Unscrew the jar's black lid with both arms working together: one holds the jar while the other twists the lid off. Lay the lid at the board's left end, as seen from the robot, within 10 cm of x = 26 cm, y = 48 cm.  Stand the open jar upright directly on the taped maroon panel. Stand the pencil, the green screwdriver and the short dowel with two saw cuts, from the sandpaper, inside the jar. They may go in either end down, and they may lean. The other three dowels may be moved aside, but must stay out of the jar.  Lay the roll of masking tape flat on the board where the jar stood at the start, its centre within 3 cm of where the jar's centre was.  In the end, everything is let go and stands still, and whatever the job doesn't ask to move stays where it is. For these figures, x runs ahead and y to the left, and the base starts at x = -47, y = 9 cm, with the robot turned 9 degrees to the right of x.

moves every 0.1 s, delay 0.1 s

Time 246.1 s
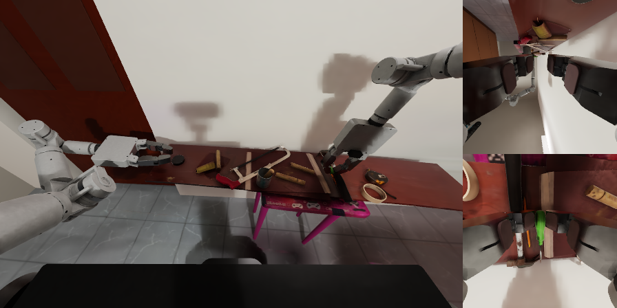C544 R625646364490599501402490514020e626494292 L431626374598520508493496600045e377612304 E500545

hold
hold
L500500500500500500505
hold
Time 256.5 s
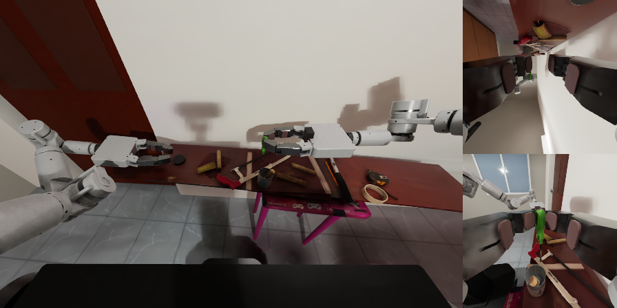C544 R535594360401513512513506599020e666526290 L431626374598520508493496600044e377612304 E500545

L500500500500500500505
hold
hold
hold
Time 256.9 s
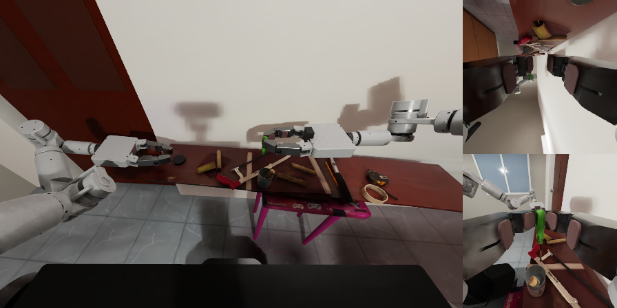C544 R535594360401513512513506599020e666526290 L431626374598520508493496600044e377612304 E500545

hold
hold
hold
hold
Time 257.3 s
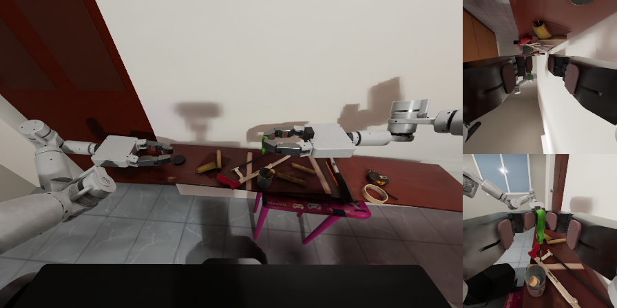C544 R535594360401513512513506599020e666526290 L431626374598520508493496600046e377612304 E500545

hold
hold
L500500500500500500505
hold
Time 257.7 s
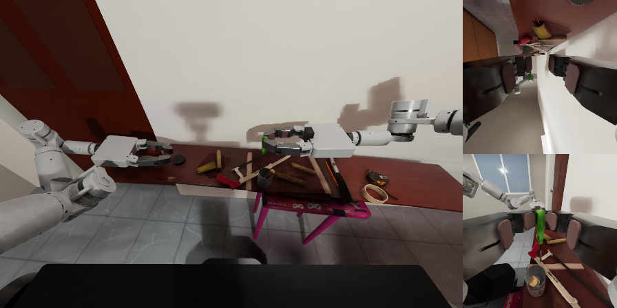C544 R535594360401513512513506599020e666526290 L431626374598520508493496600046e377612304 E500545

hold
L500500500500500500505
hold
R503502500
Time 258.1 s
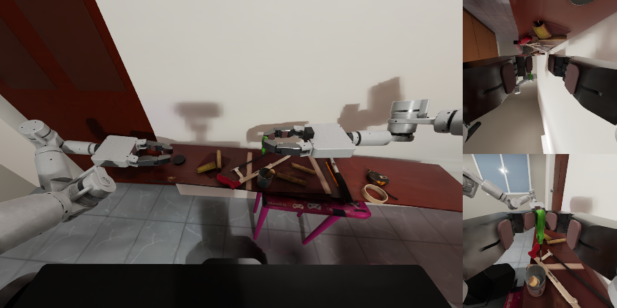C544 R535594360401513512513506599020e666526290 L431626374598520508493496600044e377612304 E500545

R507504499 L500500500500500500505
R506507500
R503510500
R502513500 L500499500500500500506
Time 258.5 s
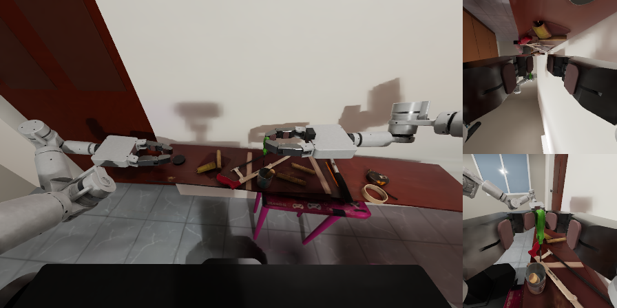C544 R537595360401512512513507599020e667527290 L431626374598520508493496600041e377612304 E500545

R502514500
R502514500
R501510499 L500500500500500500505
R501510500
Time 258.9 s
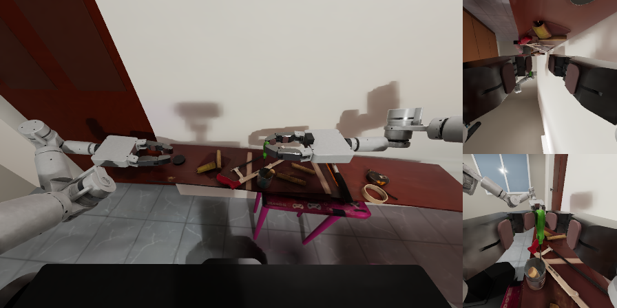C544 R538601360401512512513507599020e667530292 L431626374598520508493496600047e377612304 E500545

R502512500
R502514500 L500500500500500500505
R501510500
R501511499
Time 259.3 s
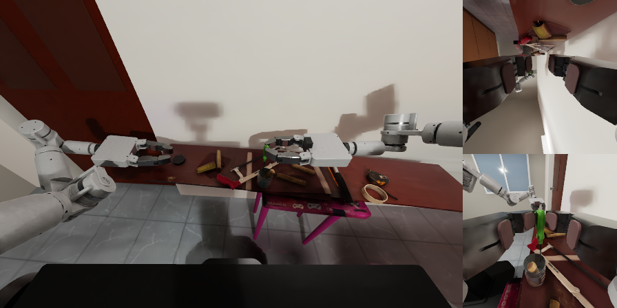C544 R538606360401512512513507599020e667533293 L431626374598520508493496600044e377612304 E500545

R502513500
R502514500
R501510500
R501510499
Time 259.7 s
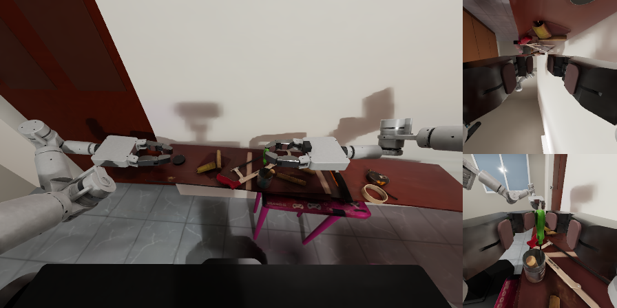C544 R539610360401512512513507599020e667537295 L431626374598520508493496600044e377612304 E500545

R502513499
R502515500
R502510500
R501510500
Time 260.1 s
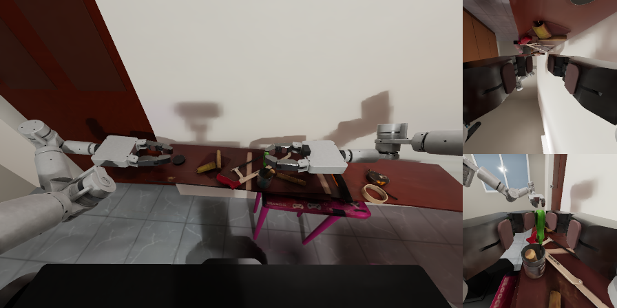C544 R540615360401512512513507599020e667540296 L431626374598520508493496600046e377612304 E500545

R501512500
R501508499
R501504500 L500500500500500500505
R501503500
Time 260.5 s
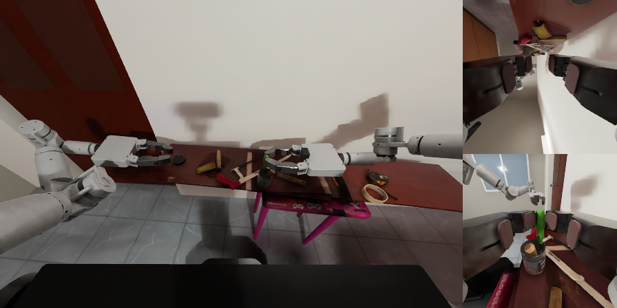C544 R540619360401512512513507599020e667542297 L431626374598520508493496600048e377612304 E500545

R500503500
L500500500500500500505
R500500500500499500527
R500500500500500500527
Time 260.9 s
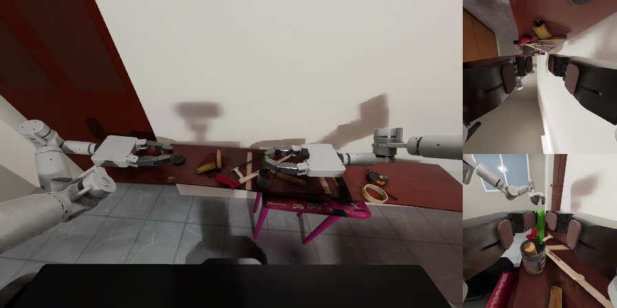C544 R541620360401512512513507599029e666543297 L431626374598520508493496600043e377612304 E500545

R500500500500500500509 L500500500500500500506
hold
hold
L500500500500500500505
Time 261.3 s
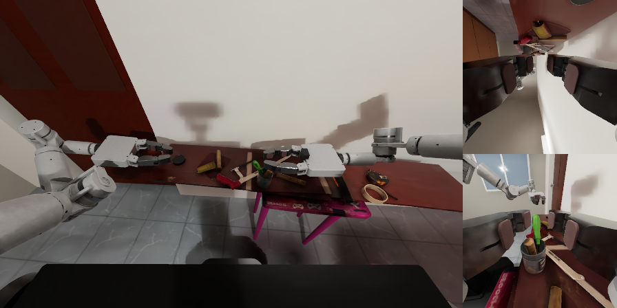C544 R541620360401512512513506599047e666543297 L431626374598520508493496600041e377612304 E500545

hold
hold
hold
hold
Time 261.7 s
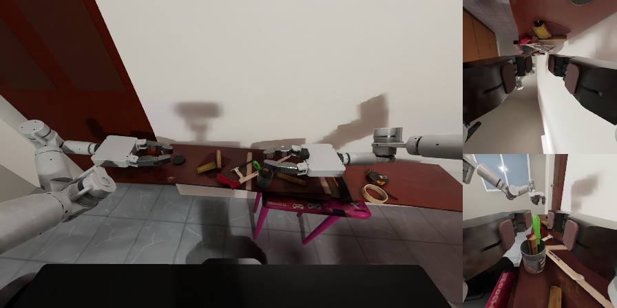C544 R541620360401512512512506599046e666543297 L431626374598520508493496600047e377612304 E500545

hold
hold
hold
hold
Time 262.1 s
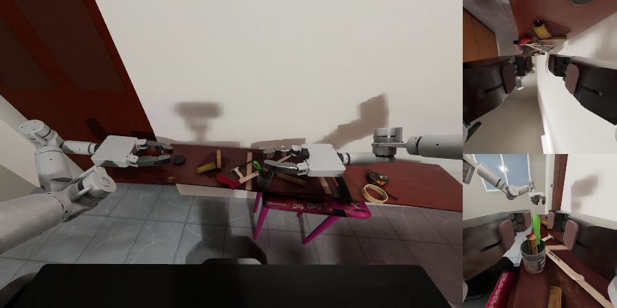C544 R541620360401512512512506599046e666543297 L431626374598520508493496600045e377612304 E500545

hold
hold
hold
hold
